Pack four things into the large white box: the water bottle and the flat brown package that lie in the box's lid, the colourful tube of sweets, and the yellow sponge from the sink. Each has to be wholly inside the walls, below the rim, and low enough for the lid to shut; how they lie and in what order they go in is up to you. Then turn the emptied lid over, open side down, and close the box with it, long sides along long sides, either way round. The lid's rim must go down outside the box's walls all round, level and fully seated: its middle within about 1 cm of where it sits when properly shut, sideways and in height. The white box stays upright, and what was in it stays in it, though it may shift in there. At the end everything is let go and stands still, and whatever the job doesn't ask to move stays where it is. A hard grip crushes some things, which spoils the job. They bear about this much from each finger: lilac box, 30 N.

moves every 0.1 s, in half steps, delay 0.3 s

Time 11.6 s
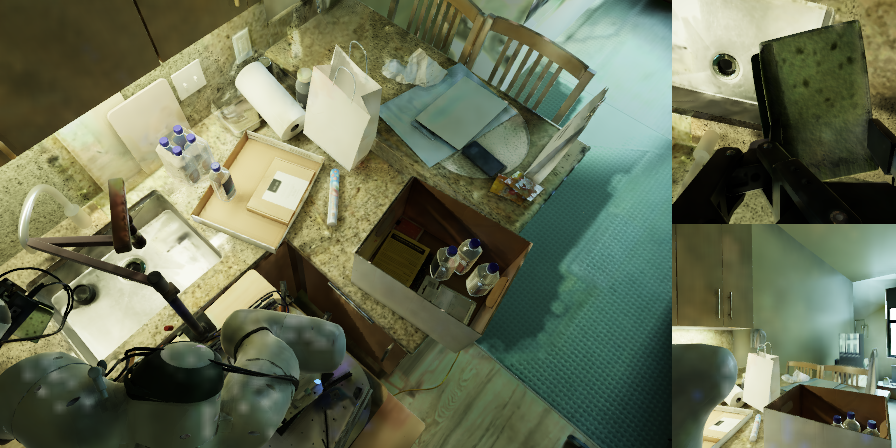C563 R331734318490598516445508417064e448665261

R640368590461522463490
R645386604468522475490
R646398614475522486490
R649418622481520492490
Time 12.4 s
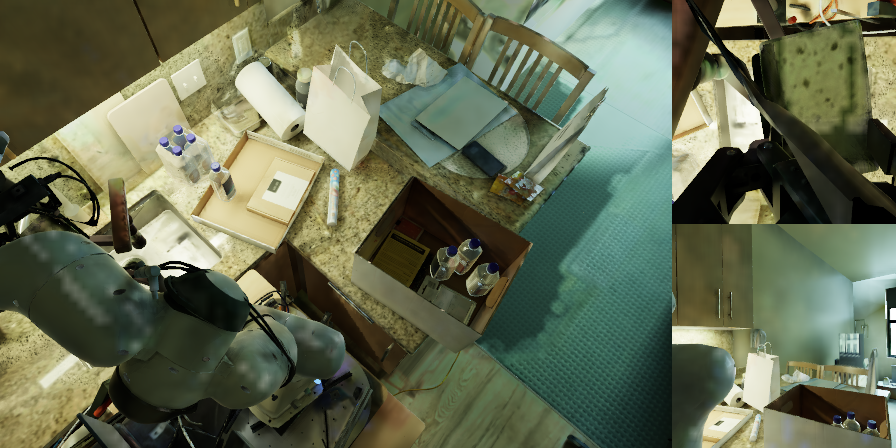C563 R366696350510599493427502432063e451655284

R668486630486518495490
R673510626488526497490
R677526621492532499490
R682552613496540498490
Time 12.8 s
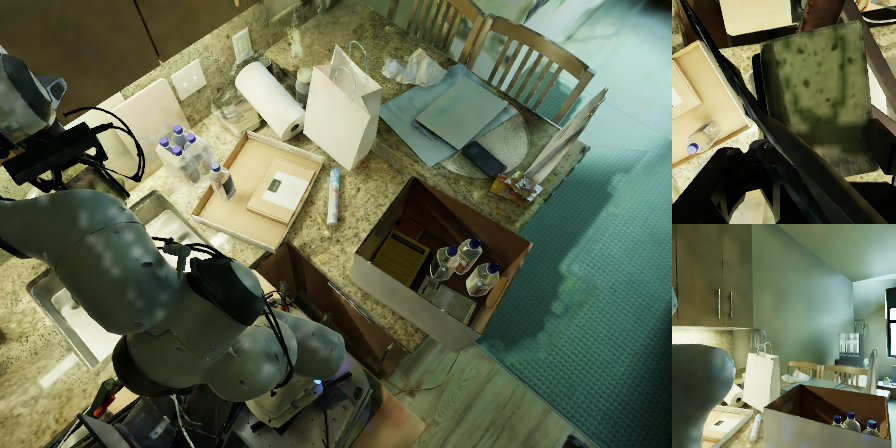C563 R390689375508599491419501442063e454653290

R684576609500542498490
R685596600504544498490
R689608594504544498490
R692612584506546497490
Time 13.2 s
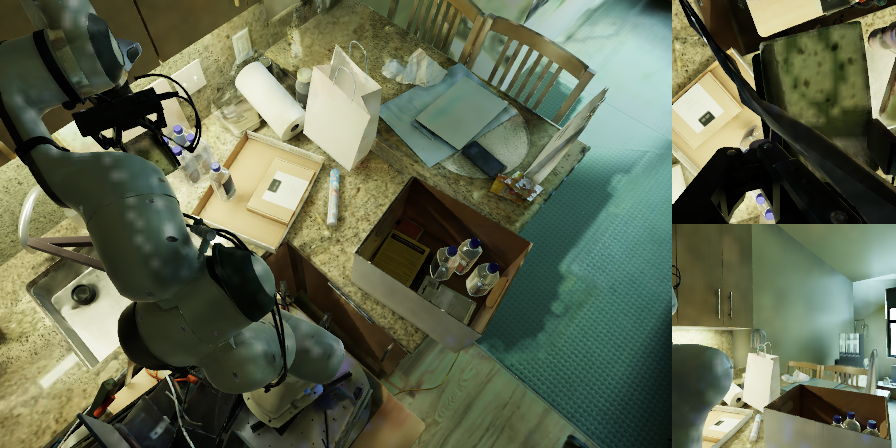C563 R411691392504599491409500458063e456652294

R695614578506546499490
R698614561506548499490
R701614547506548499490
R701614525500546500490
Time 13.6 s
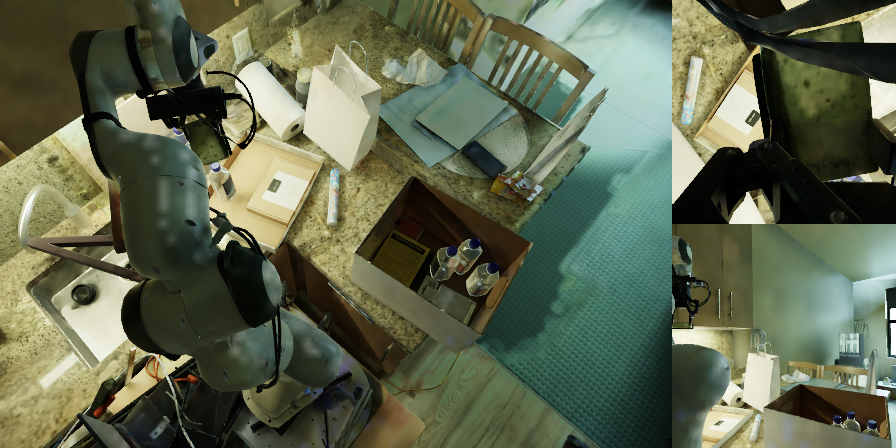C563 R436702411500600496402500482063e457651297

R699614507494544501490
R697614485486538501490
R694614473482534504490
R691612455480530506490
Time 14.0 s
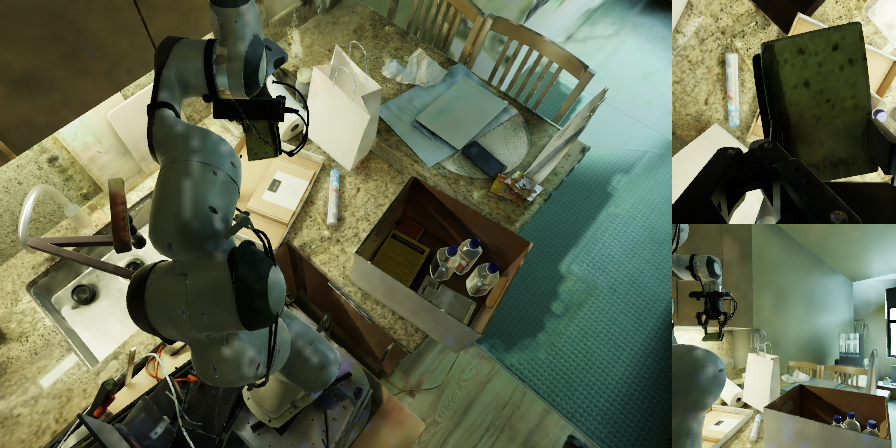C563 R465715420499600501400499506063e459651300

R688610444479526508490
R683606432479524508490e565494537
R680604426479522508490
R676604423479522510490
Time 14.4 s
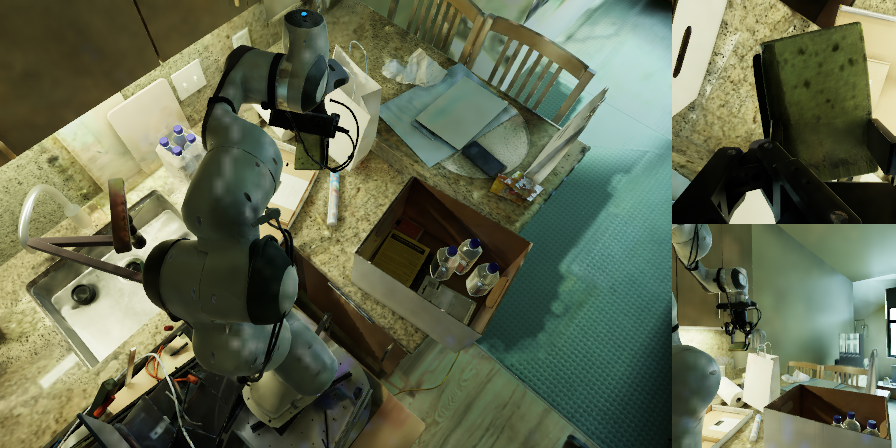C563 R495726419498600497403498525063e464650305

R672606423479520510490
R670608423479520510490
R670606425479520512490
R671602429479520512490
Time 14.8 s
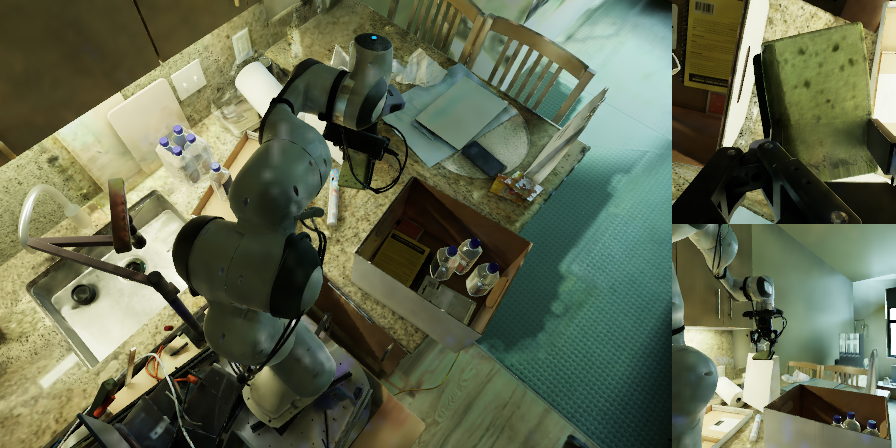C563 R524737410494599491408498540063e474650310

R671600433479520512490
R653594441481518512490
R634588448481514514490
R581568465485506511490
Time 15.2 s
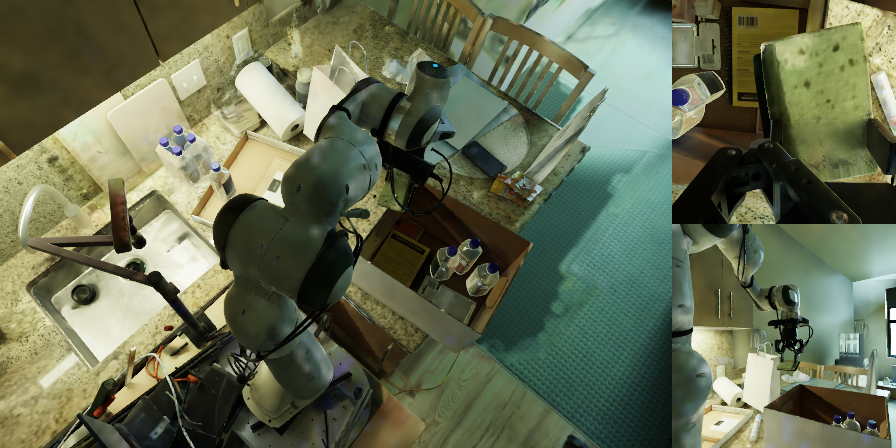C563 R551748401491599486415500552063e487652316

R536548475487500511490
R502532482489496509490
R486522479489494509490
R482520473489494507490
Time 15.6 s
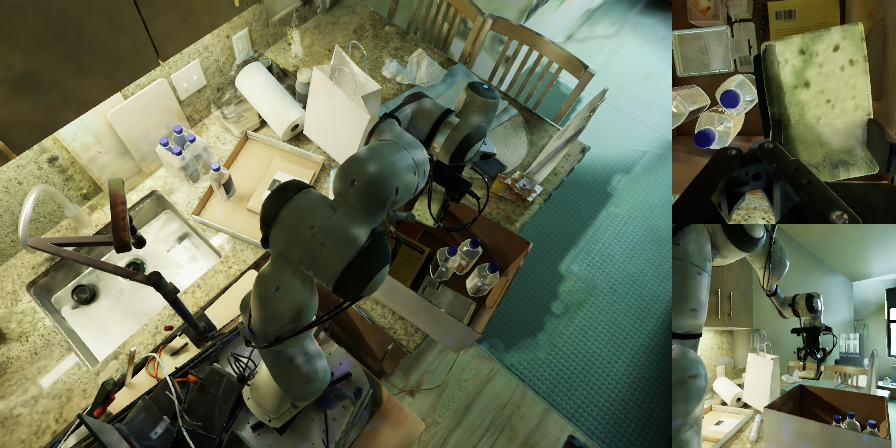C563 R569756397487598484420500559063e498655322

R479524472487494509490
R482524475489494507490
R488520481493496507490
R495514486
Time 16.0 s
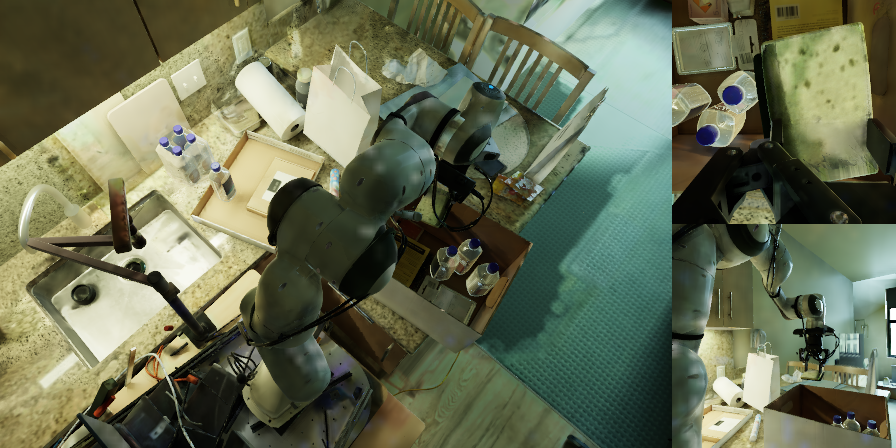C563 R569756397486597482419500559063e501656323

R499506490
R499500494
R498496498
R496496500
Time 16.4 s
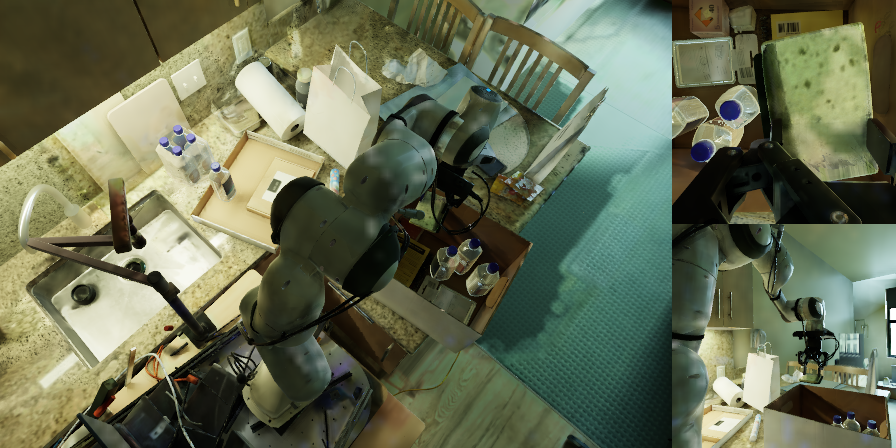C563 R568759395484596478418499557063e502657324

R496496500
R498496500
R498496498
R500496498
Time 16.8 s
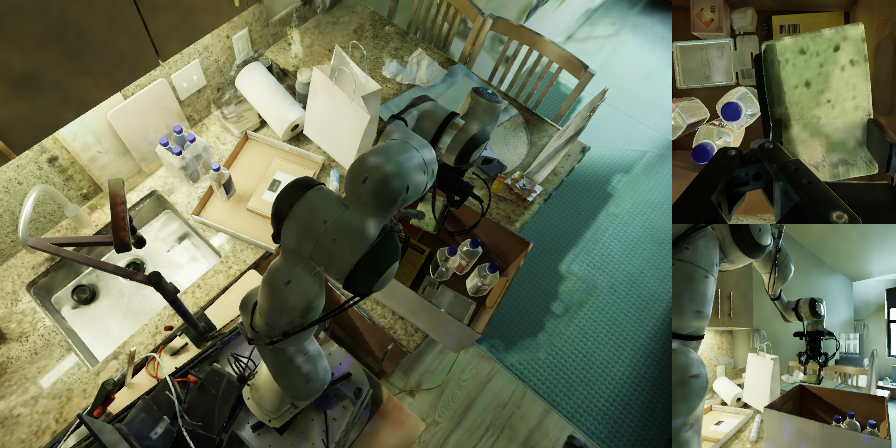C563 R568759394484596478418499557062e502657324

R498496498
hold
hold
hold
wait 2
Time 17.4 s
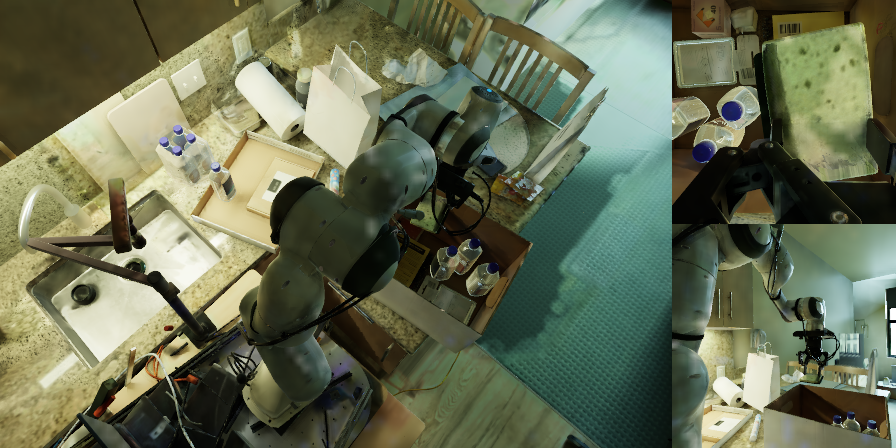C563 R568759394484596478418500557062e501657324

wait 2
R498526498
R493552493
R489592485
R486622483
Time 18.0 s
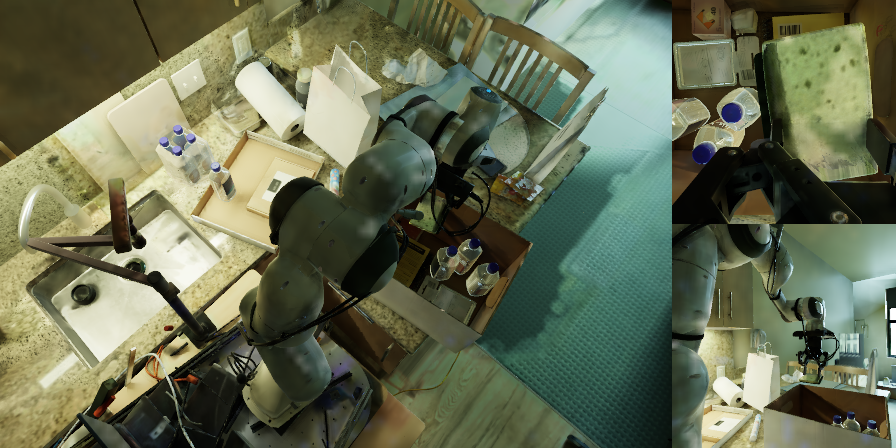C563 R567759394484596478418500557062e501656324

R486640479
R488648479
R490650479
R492648479
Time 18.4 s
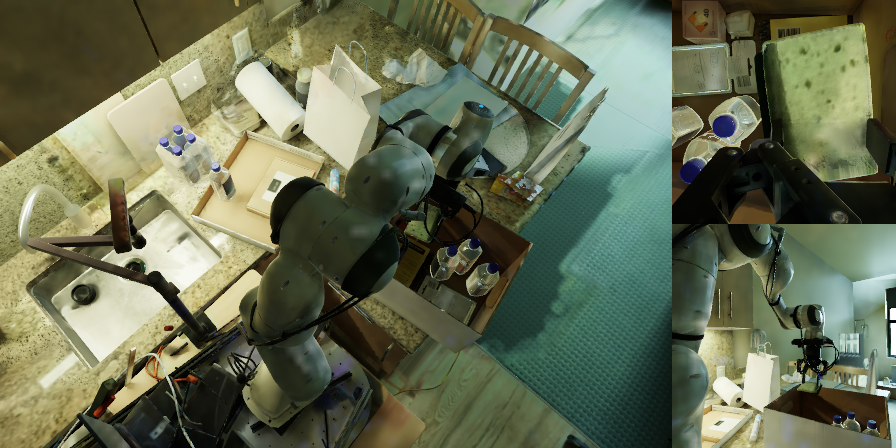C563 R564772391483596478418499557062e502657324

R492648479
R490646481
R490646483
R490648483
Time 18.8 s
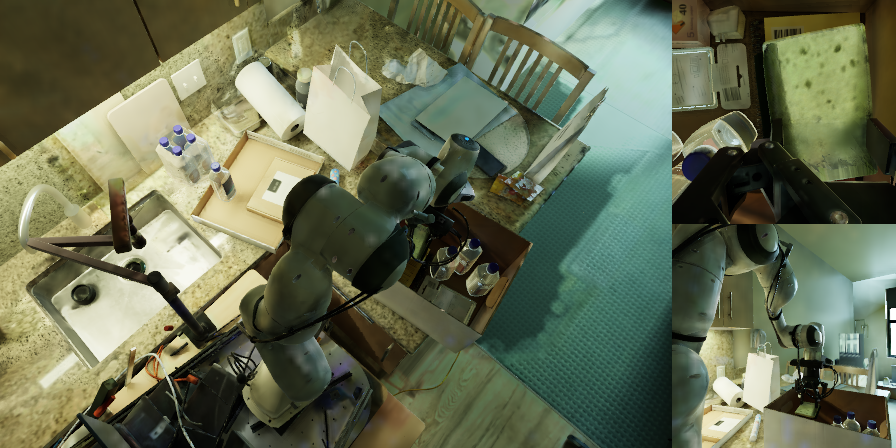C563 R561793386482596478418498557062e507660327

R493640487
R493632489
R495612492
R498598496
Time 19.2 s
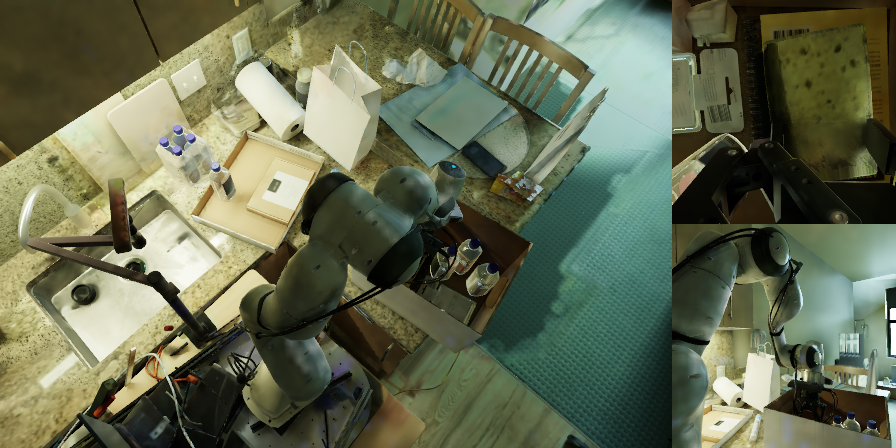C563 R558814381482596478418498558062e514666331

R500566504e521536532
R505540510e510524525
R507520513
R507510515
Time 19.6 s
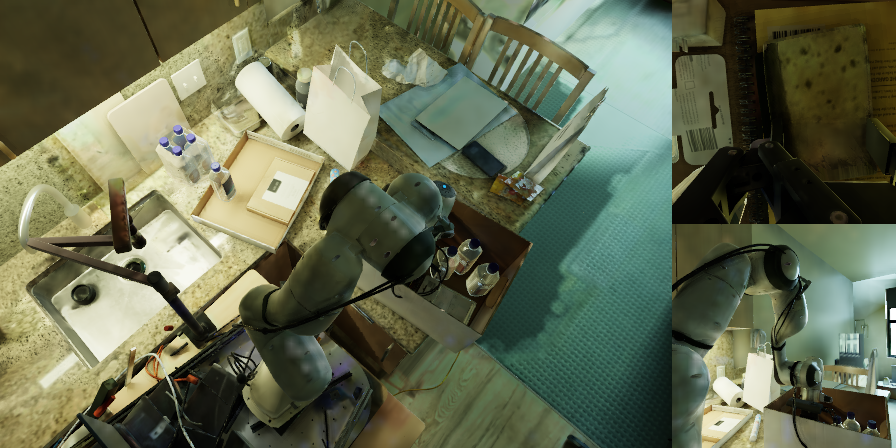C563 R556828378482596478418498558062e520671336

R507508515502500496516
R507508515502500496516
R505508514502500498516
R505508510502500498511
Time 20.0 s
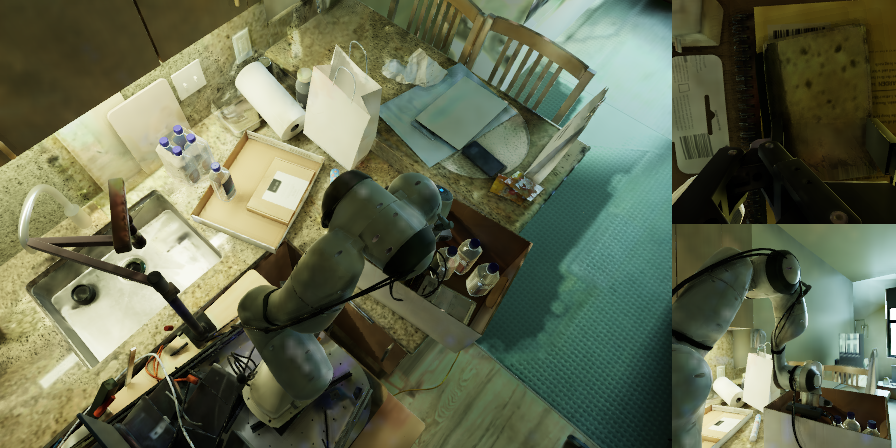C563 R556829378483596478418499557062e520673337

R505508506
R502508502
R502506500
hold
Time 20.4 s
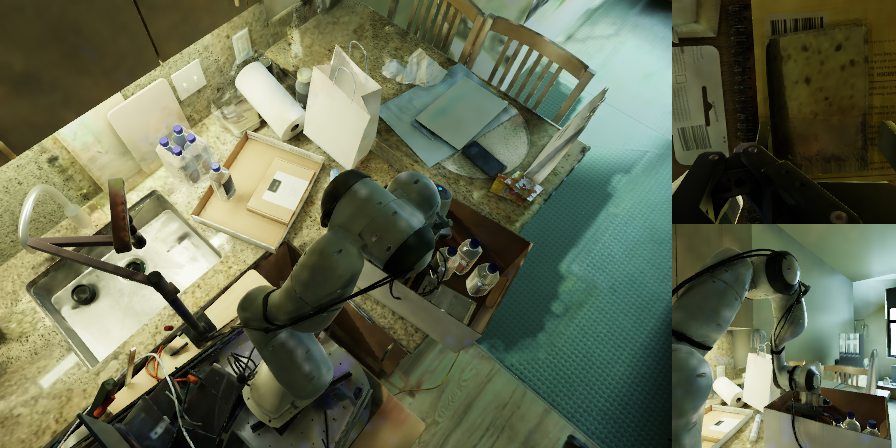C563 R557830380485597479418499557078e520673338

hold
hold
hold
hold
